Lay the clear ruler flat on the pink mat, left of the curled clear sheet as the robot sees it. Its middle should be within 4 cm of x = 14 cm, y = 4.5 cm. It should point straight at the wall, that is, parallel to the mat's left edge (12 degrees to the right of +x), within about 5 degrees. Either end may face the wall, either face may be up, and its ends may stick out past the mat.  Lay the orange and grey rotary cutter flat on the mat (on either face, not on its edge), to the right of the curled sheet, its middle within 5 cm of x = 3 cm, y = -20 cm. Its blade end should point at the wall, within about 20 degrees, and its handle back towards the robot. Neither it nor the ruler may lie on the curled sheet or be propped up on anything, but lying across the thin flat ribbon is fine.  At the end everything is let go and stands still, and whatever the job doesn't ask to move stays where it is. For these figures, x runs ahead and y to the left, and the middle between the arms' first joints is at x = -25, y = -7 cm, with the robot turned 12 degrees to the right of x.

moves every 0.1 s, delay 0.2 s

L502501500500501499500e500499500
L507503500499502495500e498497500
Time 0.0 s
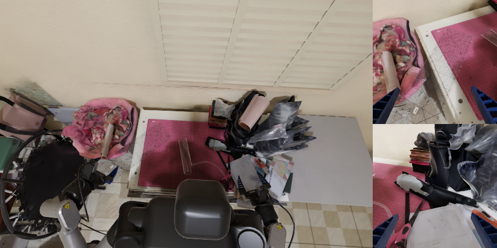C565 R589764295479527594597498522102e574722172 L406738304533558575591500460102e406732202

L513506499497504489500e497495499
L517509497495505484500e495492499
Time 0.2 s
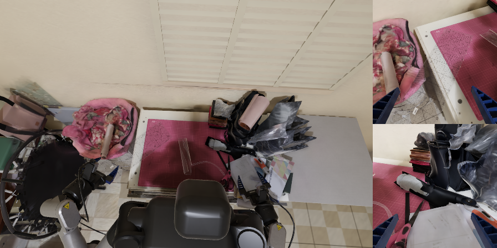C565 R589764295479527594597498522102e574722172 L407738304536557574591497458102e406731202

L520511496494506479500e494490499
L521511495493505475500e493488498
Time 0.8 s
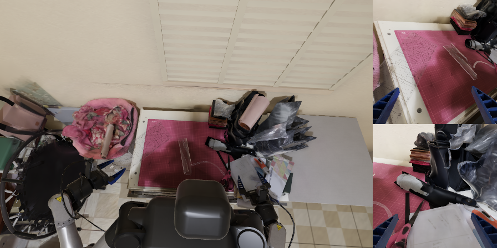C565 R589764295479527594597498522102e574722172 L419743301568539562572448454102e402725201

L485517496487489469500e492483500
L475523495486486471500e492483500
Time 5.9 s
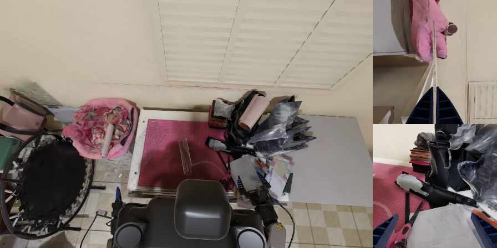C565 R589764295479527594597498522102e574722172 L407788279481503598502400503003e438731181

hold
hold
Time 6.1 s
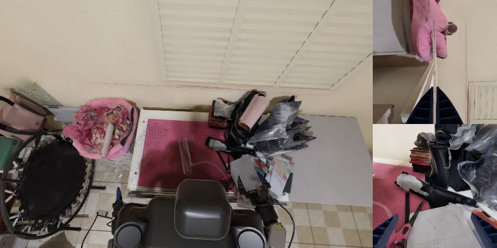C565 R589764295479527594597498522102e574722172 L407788279481503598502400503003e439731181

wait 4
L500499501500500500514
L500499501500500500511
L500500500500500500507
hold
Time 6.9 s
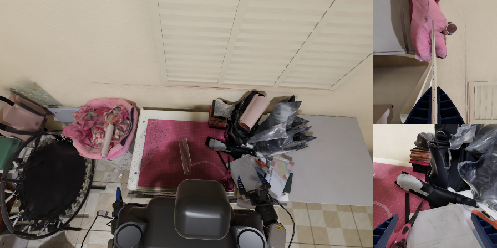C565 R589764295479527594597498522102e574722172 L407788279481503598502400503013e439731181

hold
hold
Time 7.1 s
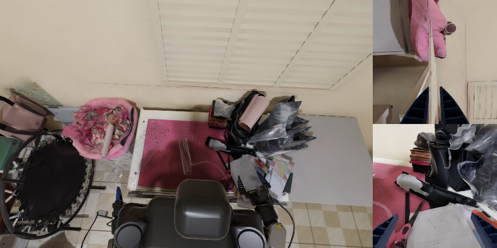C565 R589764295479527594597498522102e574722172 L407788279481502598502400503013e439731181

L509500497501502500500
L517500495503504499500
L528501493504508499500
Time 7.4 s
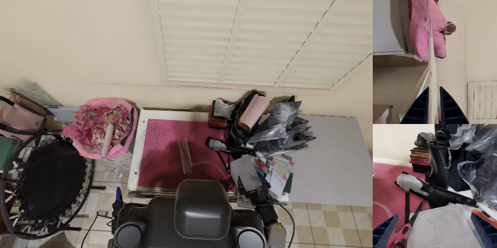C565 R589764295479527594597498522102e574722172 L408788279482502598502400502013e439731181

L534501492504510499500
L542502491502511499500e490496500
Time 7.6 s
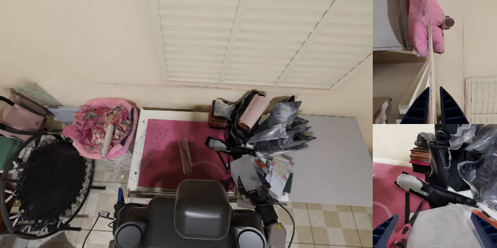C565 R589764295479527594597498522102e574722172 L413788277487499599502400499013e439731181

L548501491501513499500e490494499
L551501492500514498500
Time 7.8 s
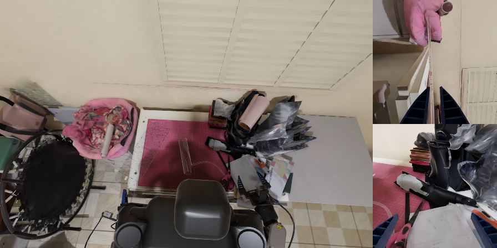C565 R589764295479527594597498522102e574722172 L421788275495497600502400497013e437730181

L551501494500513499500
L551499497500514500500
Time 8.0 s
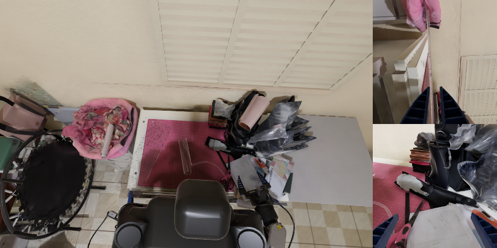C565 R589764295479527594597498522102e574722172 L431788273505497600500400497013e436729181

L552499499500514500500
L550500501501513499500
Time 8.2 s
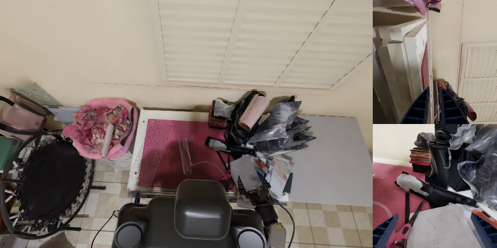C565 R589764295479527594597498522102e574722172 L442788272515497599500400497013e436729181

L549501503501513499500
L541504505500511500500
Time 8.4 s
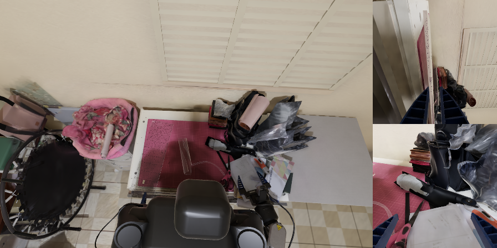C565 R589764295479527594597498522102e574722172 L452788271524497597499400497013e435729181

L534505505500509500500
L521509503500506500500
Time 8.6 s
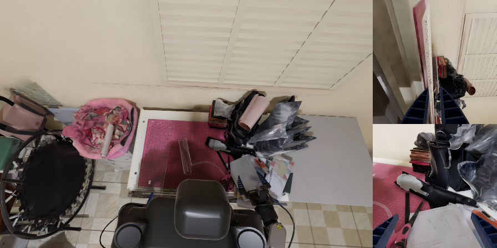C565 R589764295479527594597498522102e574722172 L461790272532497595499400497014e435731182

L510513502499503500500e495510508
L504509501
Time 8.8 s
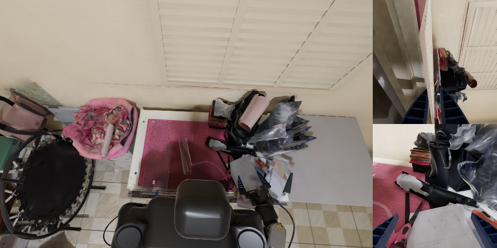C565 R589764295479527594597498522102e574722172 L466791273536497593499400498014e434732183

L502503500
hold
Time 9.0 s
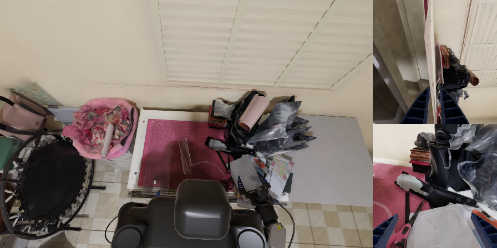C565 R589764295479527594597498522102e574722172 L466793273537498593499400498014e433734184

hold
L495501491500500500514
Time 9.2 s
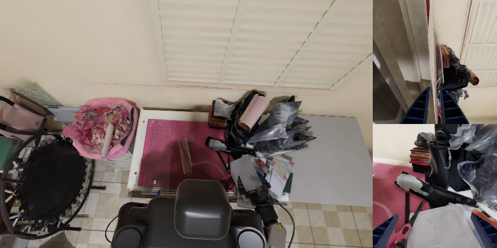C565 R589764295479527594597498522102e574722172 L466793273537498593499400498014e433734184

L489500482500500500514
L480498471498500501508
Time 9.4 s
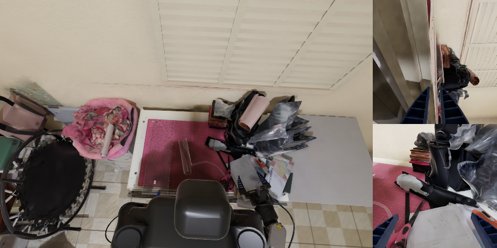C565 R589764295479527594597498522102e574722172 L466793272537497593499400498019e433733184

L473496465
L467484474493499502500
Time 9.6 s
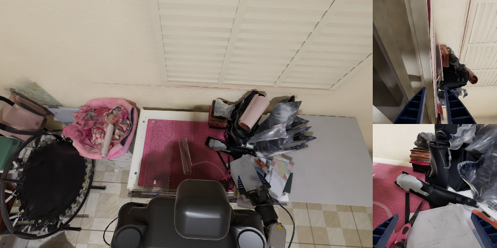C565 R589764295479527594597498522102e574722172 L462792266538498593499400498027e431731183

L465473487489499504500
L472471493491500504500
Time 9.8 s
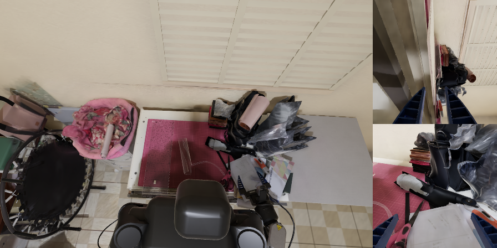C565 R589764295479527594597498522102e574722172 L455790261537503593501400503027e428724181

L478478494493501503500
L489488497496500501500
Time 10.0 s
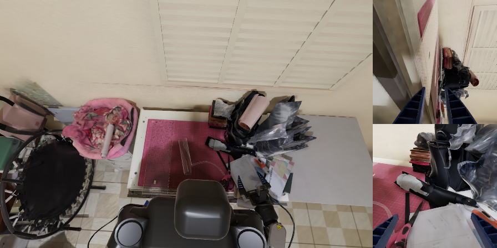C565 R589764295479527594597498522102e574722172 L449784259537511592504401510027e424714179

L497496499
hold
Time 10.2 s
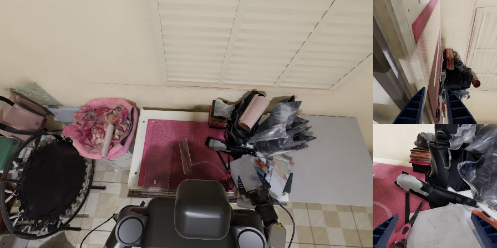C565 R589764295479527594597498522102e574722172 L446781258537514592505401513027e422709178

hold
hold
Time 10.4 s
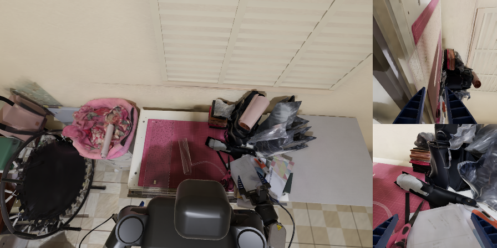C565 R589764295479527594597498522102e574722172 L446781258537514592505401513027e422708178

R504501503499495488460
R509502505498491476460
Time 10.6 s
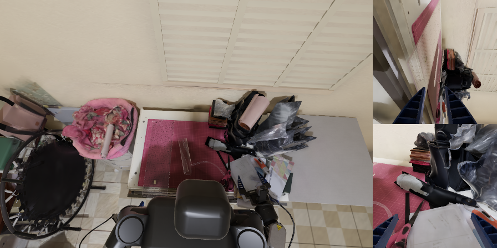C565 R589764295479527594597498522102e575722173 L446781259537514592505401513027e422708178

R512501509498486466464
R514502510497483460483
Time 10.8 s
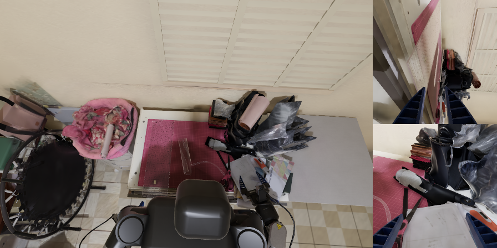C565 R591765296479533592594482529068e579720173 L446781259537514592505401513027e422708178

R514501512497480459494
R513501511496477460500
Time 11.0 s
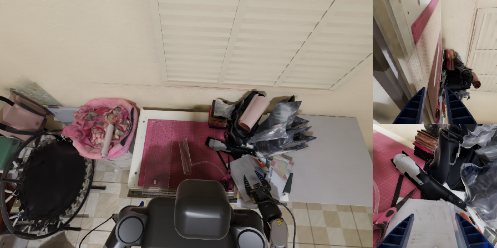C565 R595766298479543588580456540052e587717174 L446781259537514592505401513027e422708178

R514501511496475461500
R514501511496473462500
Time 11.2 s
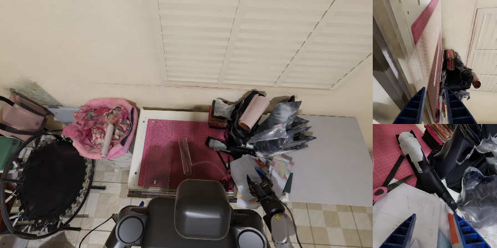C565 R598767299480553582556437554052e596713177 L446781259537514592505401513027e422708178

R515501512496471463500
R516502512496470465500
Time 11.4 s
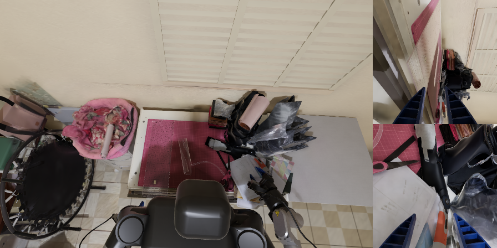C565 R601767301480562576525428565052e605709182 L446781259537514592505401513027e422708178

R516503511495468467500
R517503511495467468500
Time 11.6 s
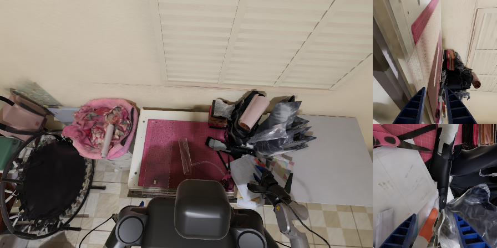C565 R604768303481570569490428569052e612704188 L446781259537514592505401513027e422708178

R517502512495466470500
R517503511494465472500
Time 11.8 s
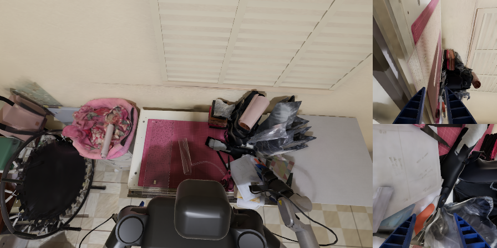C565 R608769305482577561457438565052e619699196 L446781259537514592505401513027e422708178

R517502511493463474500
R517502511493461476500
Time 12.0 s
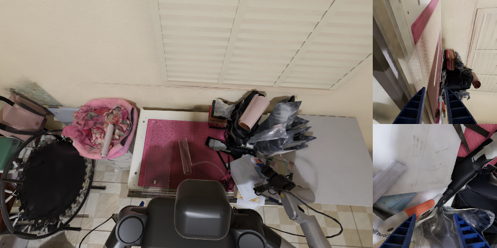C565 R611770307484583553429453552052e624693204 L446781259537514592505401513027e422708178

R518502512493460478500
R518503512492461480500
